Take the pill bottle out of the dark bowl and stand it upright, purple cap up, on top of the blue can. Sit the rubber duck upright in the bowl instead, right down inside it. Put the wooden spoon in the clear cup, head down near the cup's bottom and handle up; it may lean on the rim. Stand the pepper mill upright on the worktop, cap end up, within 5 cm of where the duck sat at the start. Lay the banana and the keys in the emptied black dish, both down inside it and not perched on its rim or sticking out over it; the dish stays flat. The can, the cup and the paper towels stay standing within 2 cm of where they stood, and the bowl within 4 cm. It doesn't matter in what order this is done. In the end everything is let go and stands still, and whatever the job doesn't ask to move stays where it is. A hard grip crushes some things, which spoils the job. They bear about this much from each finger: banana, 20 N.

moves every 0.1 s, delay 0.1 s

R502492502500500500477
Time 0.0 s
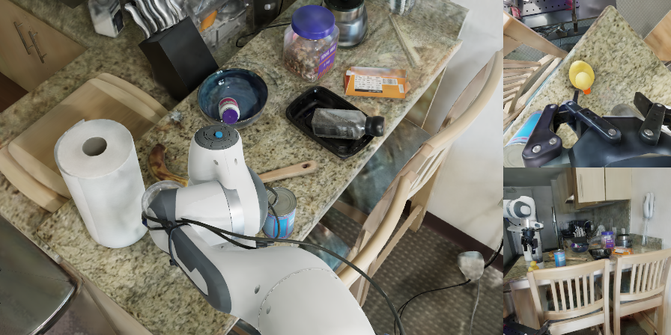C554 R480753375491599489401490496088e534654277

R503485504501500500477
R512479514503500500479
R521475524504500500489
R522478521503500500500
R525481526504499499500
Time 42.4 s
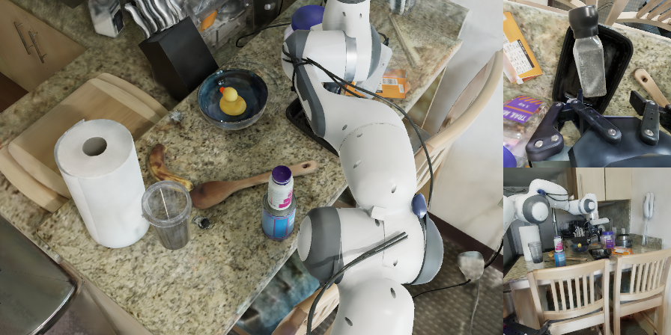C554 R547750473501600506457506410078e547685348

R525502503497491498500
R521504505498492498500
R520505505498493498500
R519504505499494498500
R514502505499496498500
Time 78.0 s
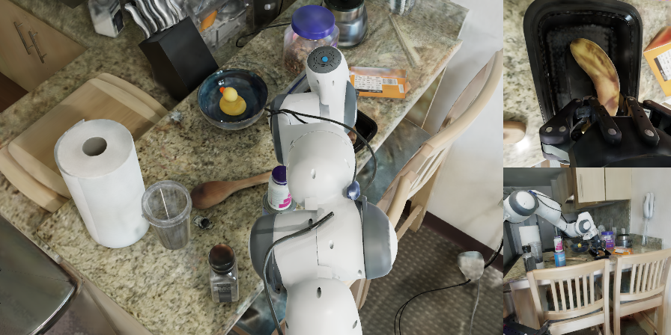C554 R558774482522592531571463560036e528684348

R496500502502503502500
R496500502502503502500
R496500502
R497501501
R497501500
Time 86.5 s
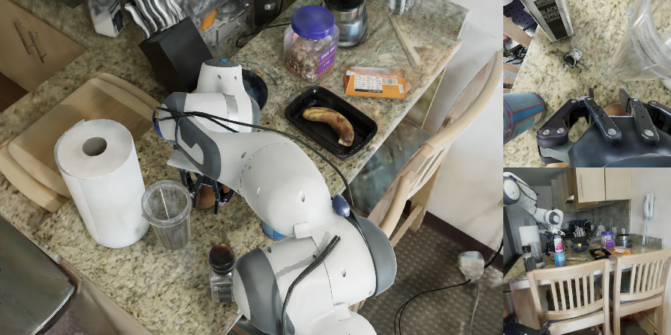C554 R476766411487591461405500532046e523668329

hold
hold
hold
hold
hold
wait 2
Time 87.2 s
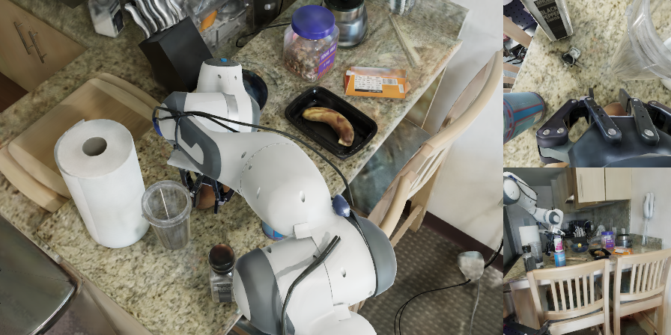C554 R476766412487592462405500532046e523668329

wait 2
R506499492498497500506
R512497486497495501506
R521495474495491501505
R528494464494489502500
R527495465495490502500
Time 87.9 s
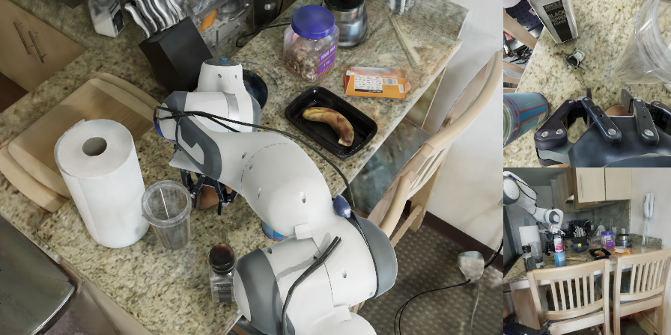C554 R478765409489591459404501528052e524667328

R527497459495490503500
R527499454495490503500
R523501460496491503500
R519507460497494502500
R515512462498496502500
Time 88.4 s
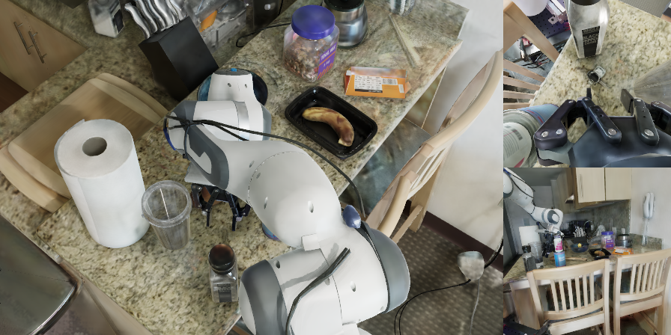C554 R485764398492588453402501519052e526663322

R511511469499497502500
R507516477500498502500
R503519484502498503500
R501521488502498503500
R499520490502498503500
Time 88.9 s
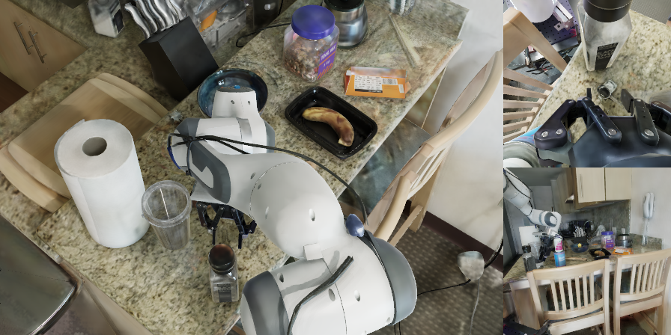C554 R488768390494587451402503517052e526661318

R498515492501499503500
R497513494501499503500
R496512496501499503500
R495513497502499503500
R495514498501499503500
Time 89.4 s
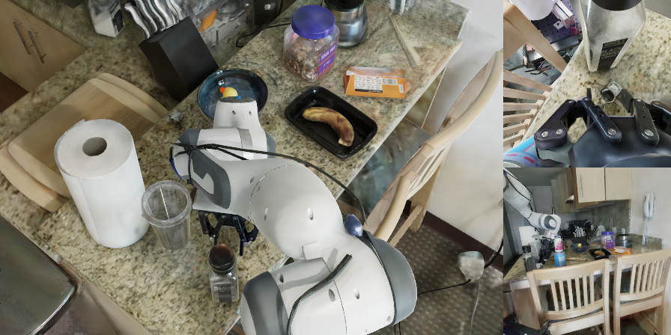C554 R489773388494587451401503517052e526661318

R495514498501498503500
R495513498501498503500
R495511499501498503500
R495509499501499503500
R495508499501499503500
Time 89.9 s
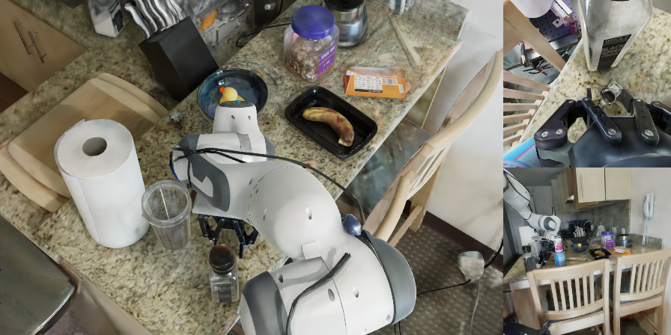C554 R489775387494587452401503517052e526661318

R496507500500499503500
R496507499500499503500
R496506499500499503500
R496504499
R498502500
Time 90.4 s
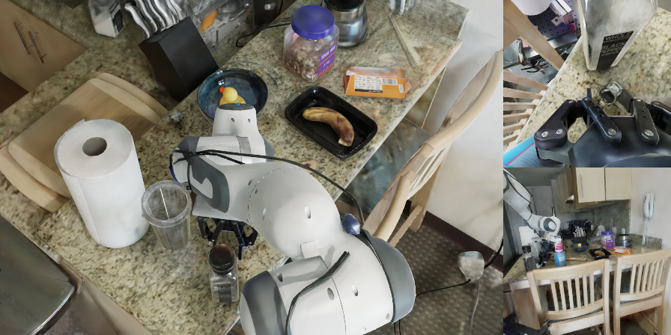C554 R488777387494587452401501516052e526661318

hold
hold
hold
hold
hold
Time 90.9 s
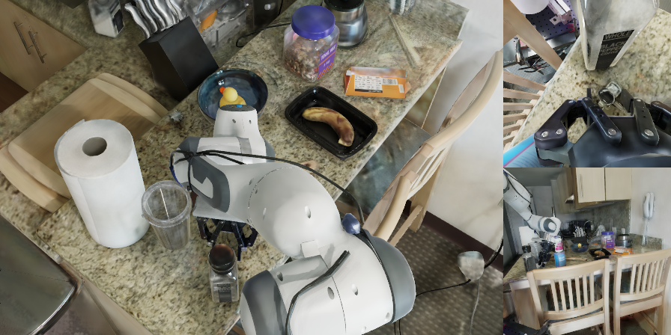C554 R488777387492587452401500516052e526661319

hold
hold
hold
R500499500500500500460
R500499500500500500460
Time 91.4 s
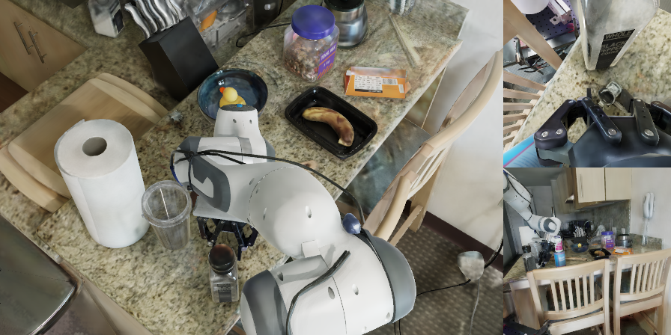C554 R488777387492587452401500516051e526661319

R500499500500500500460
R500499500500500500461
R500499500500500500470
R500499500500500500471
R500499500500500500471
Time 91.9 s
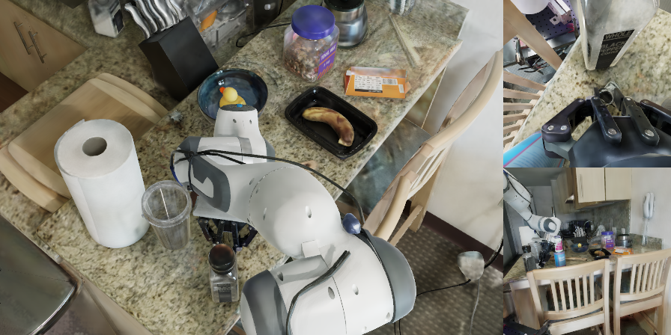C554 R488777387492587452401500516029e526661319

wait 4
R499491502500501499490
R499483505500502499490
R496476514500507496490
R495470521499512494490
R493468529498518491490
R492469536497521490490
R492473541496523489490
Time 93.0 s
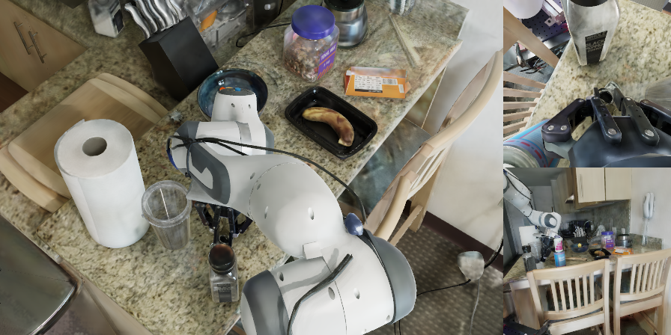C554 R486770393491589455403502524029e526661318

R492477545495524488490
R494487535495519490490
R495489536495519490490
R495488538495521489490
R496491530496516491490
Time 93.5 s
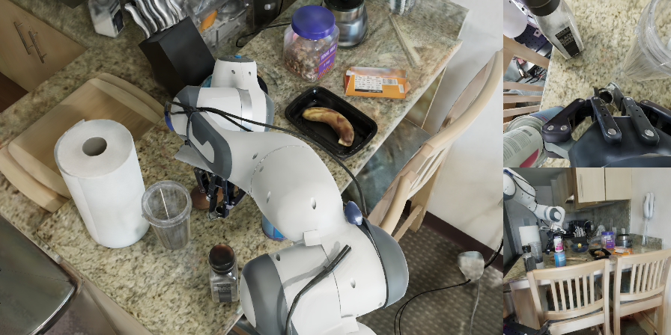C554 R483760407488589457414512550029e526665326

R497489533496518491490
R498489536496521490490
R500488540496524489490
R502488543496526490490
R505491543497527491490
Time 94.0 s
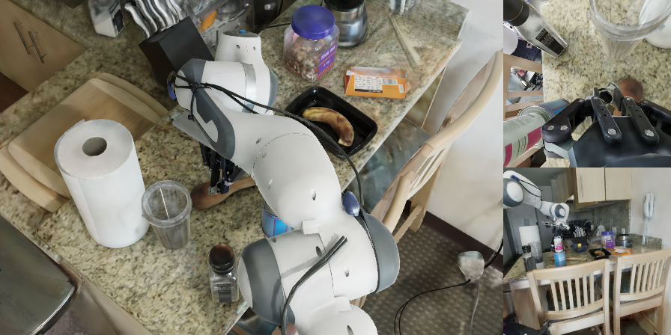C554 R483755418485590459428519567029e525670333

R508493542497527491490
R512496539498527492490
R515498537498528493490
R518499534499528495490
R521501534500528496490
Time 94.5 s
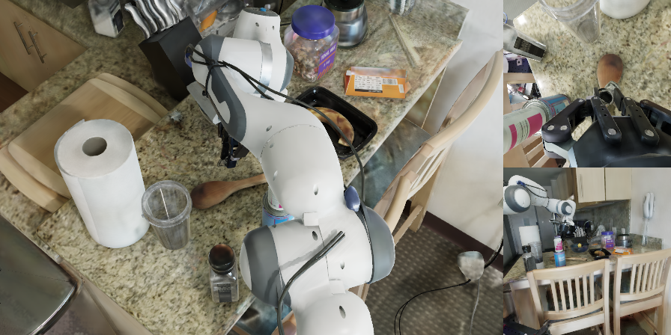C554 R488751434479592466459523588029e526676340

R524503534502528497490
R525504533503529497490
R526506531503529497490
R527507529503529498490
R528509526503529498490
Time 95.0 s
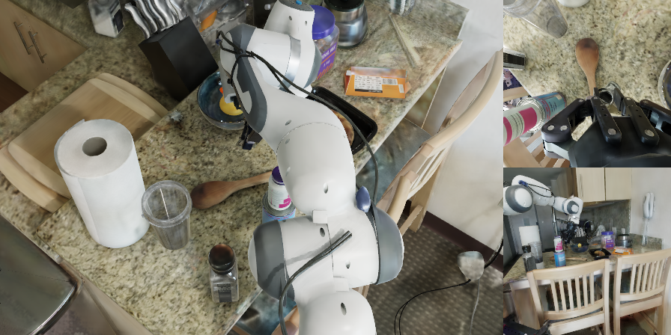C554 R499749447471593479491519598029e529677342

R530510523503529499490
R531510520503529499490
R531509518503529499490
R532507515503528499490
R532506514504528500490
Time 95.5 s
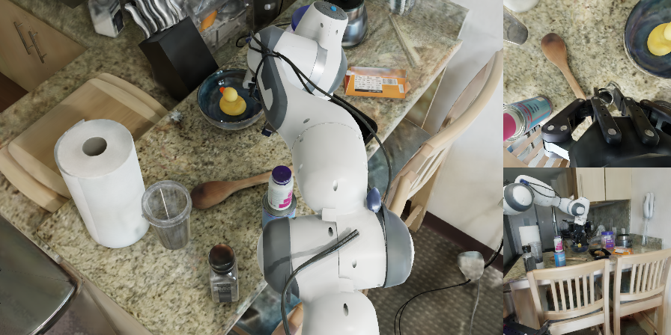C554 R510751458467594494521513597029e532677342

R532506514504528500490
R532507513504529500490
R532508513504529500490
R532509513504529500490
R532509512504528500490
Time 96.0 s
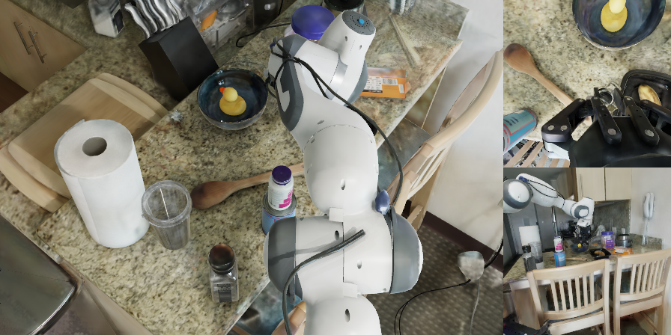C554 R524753467468594513552506585029e534675340

R532509512504528500490
R531510513504528501490
R530511513503528501490
R525514511503524501490
R521518510502521500490
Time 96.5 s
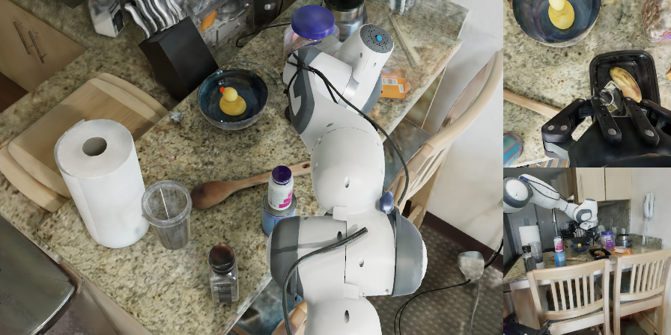C554 R539755475476592530580501561029e535674339

R511525506501514500490
R503530503500509500490
R498531501500506499490
R496527501499504499490
R495523500499503499490
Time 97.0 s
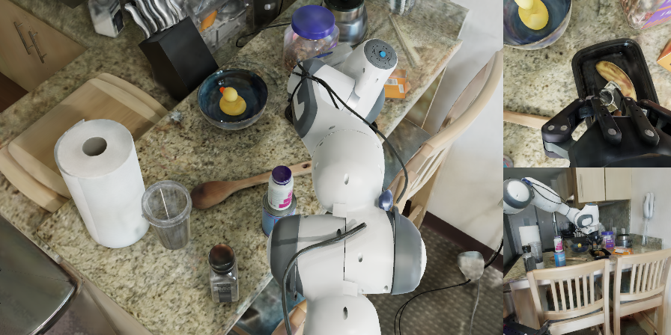C554 R545761477479591535587501550029e535675340

R495518500
R496516500
R495516500
R495516500
R495517500
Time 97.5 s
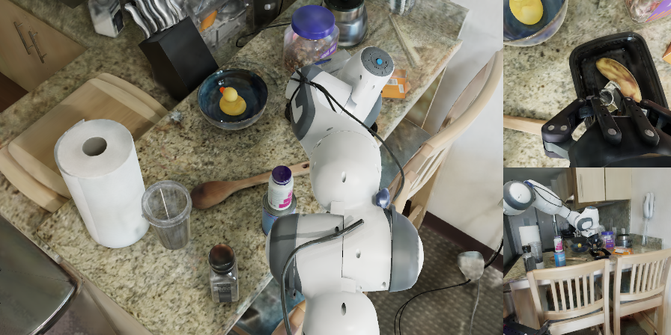C554 R545767477480592535588501548029e535677342

R495515500
R495512500
R494509500
R494507500
R495506499
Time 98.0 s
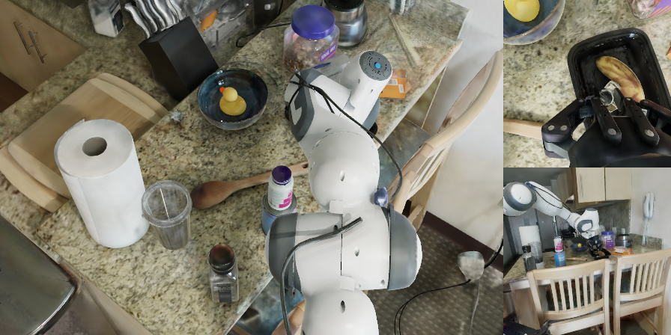C554 R545769478480592535588501547029e535677343

R497504499
R500503499
R502501499
R502501499
R502501499
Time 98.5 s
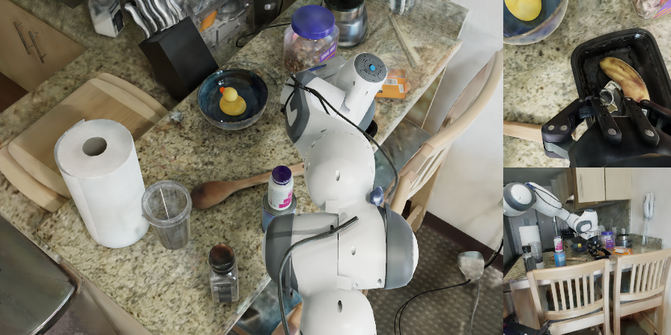C554 R543771478481592535588500548029e534678343

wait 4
R501503500
R503505501
R504507501
R505509501
R505512501
R505512501
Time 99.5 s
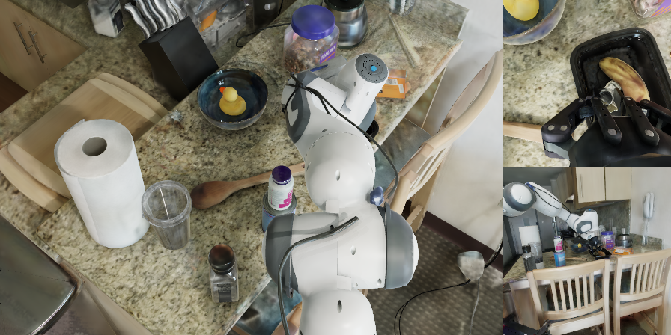C554 R544771478481592535588500547029e534678343

R504512500
R504511499
R504511499
R504511499
R504511499
R504511499
R504511499
R502506499499499500514
R501501499499499500508
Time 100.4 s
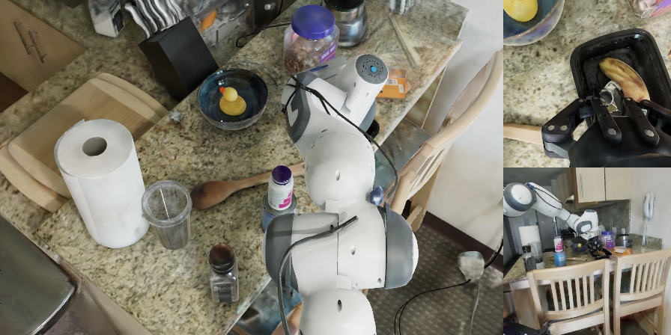C554 R544771478481591536588500547029e534678343

R501501499499499500508
hold
R500498499
R500497500
R500497500
R500497500
R500497500
R500497500
R500497500
R500498499
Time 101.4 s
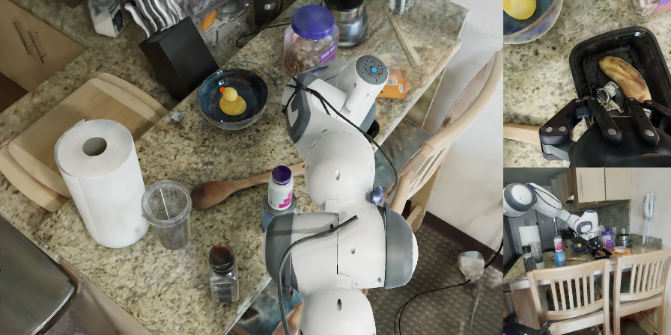C554 R544772478481592536589500546037e534678343

hold
hold
hold
hold
hold
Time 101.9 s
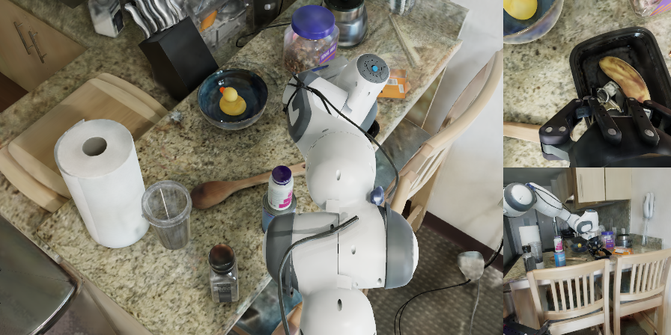C554 R544771478481592535588500547037e534678343

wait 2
R500491496
R501482492500499501500
R500478488501494502500
R498478484502490504500
R494482480502484506500
R490488476503481508500
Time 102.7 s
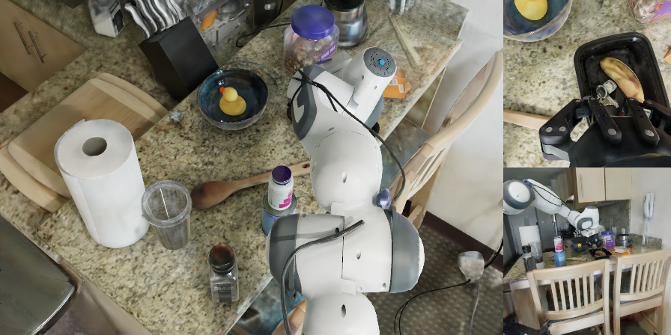C554 R545766476479592534586500552037e535676341

R487492475503478510500
R485494474504477510500
R484496475504476510500
R484497476504476510500
R484498477504477511500
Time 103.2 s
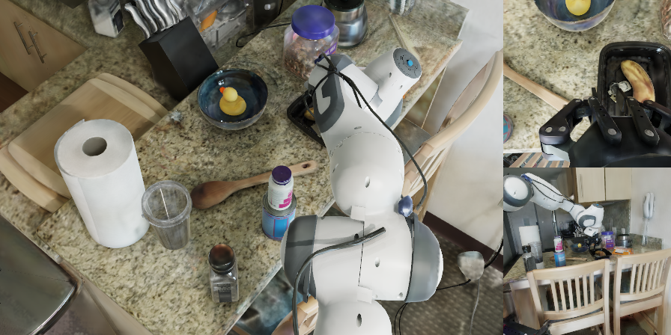C554 R541761468459587527564506576037e540673338

R485499479505477511500
R486499481505477511500
R486499483505477510500
R487500485505477510500
R487503488505477510500
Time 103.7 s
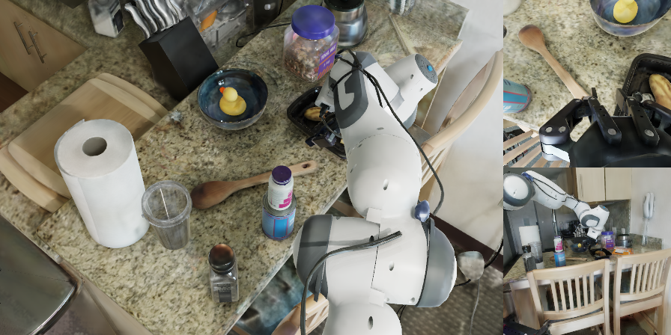C554 R536760458443581514535509593037e545673337

R487507490504477511500
R488510492504477511500
R488512493504477511500
R489512494504477511500
R488513493504477510500
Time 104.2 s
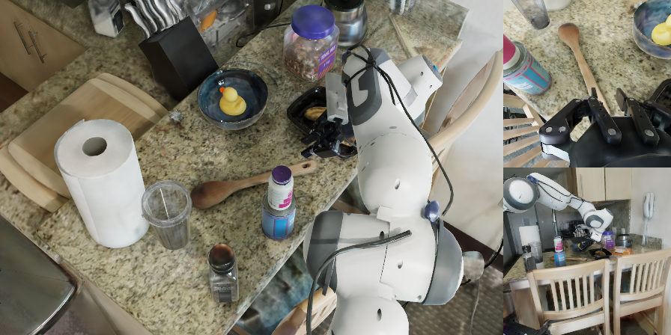C554 R532760450433574498505507600037e548676339

R489514493503477510500
R489517494503480508500
R490518496502484506500
R492517499502489504500
R493516502501493502500
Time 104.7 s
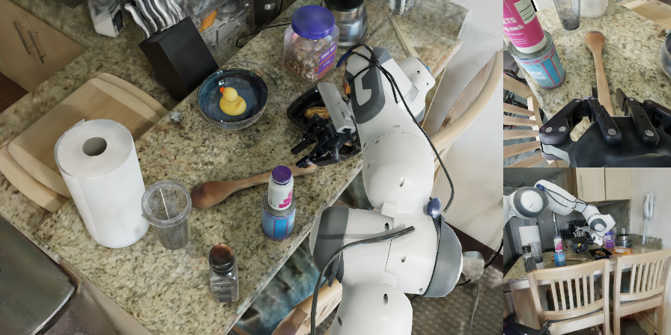C554 R526762443427565480475502597037e551683345

R494515503500496500500
R495515503
R494515503
R494516503500499500500
R493517502
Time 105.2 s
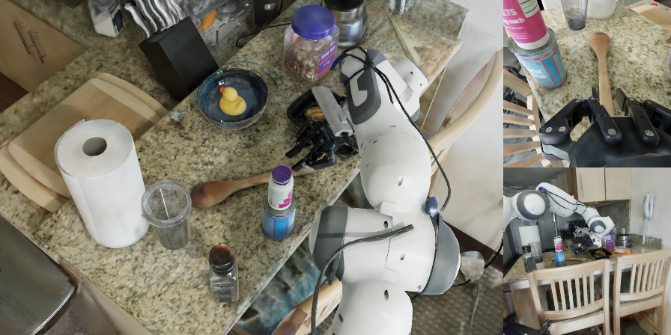C554 R524764442427564476469500595037e551684347

R495516503
R497515503
R498514503
R498513503
R498513503
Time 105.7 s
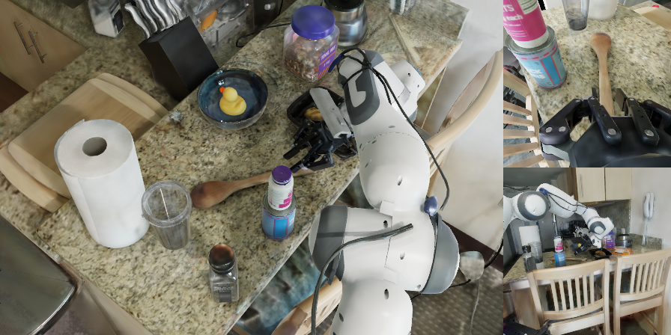C554 R523765442426563475468500595037e551685347

R498513503
R498512504
R499510504
R500506504
R501502503
R502500501
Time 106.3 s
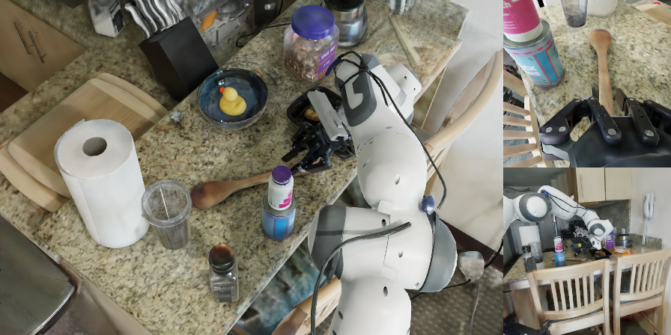C554 R522769443427563475468500595037e551686348

R501498501
R501498500
R500497500
R500497500
R499497500
R493501499500500499511
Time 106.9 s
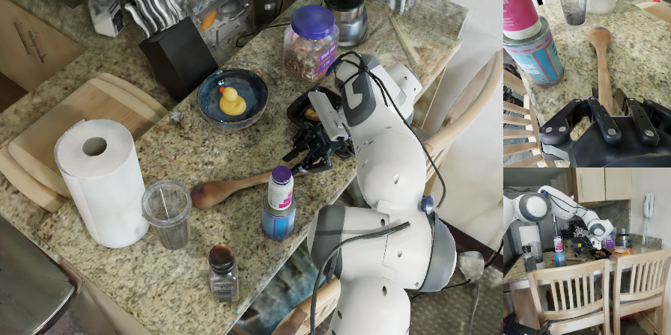C554 R523769443427564476469500595037e551686348

R488505499500499498511
R483511497500500498509
R482514494
R484515492
R488512491
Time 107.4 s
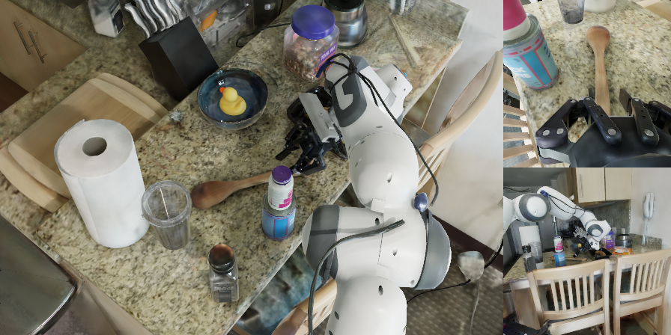C554 R518772444428565476468500595048e549686349

R491508492
R493505492
R492504493
R491504493
R490505493
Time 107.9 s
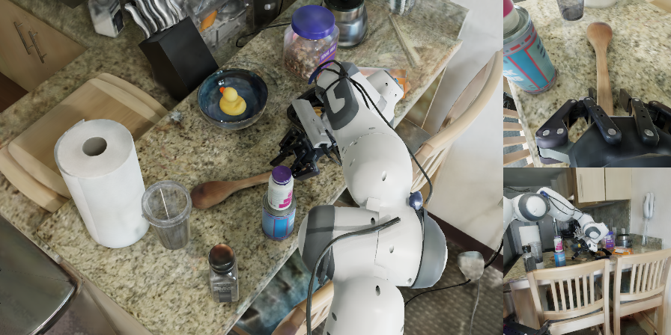C554 R515775442429566475468501595048e547686349

R491503494
R493501495
R495499496
R496498496
R497498497
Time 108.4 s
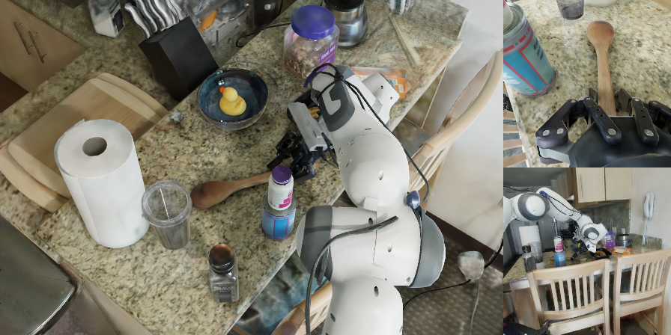C554 R513777441429566475469502595048e547685348

R498499498
R499499499
hold
hold
hold
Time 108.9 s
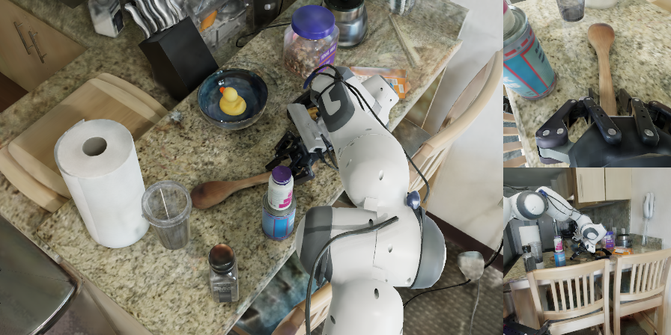C554 R512776440429566476469501595048e546684347

hold
hold
hold
hold
hold
R500501500500499500460
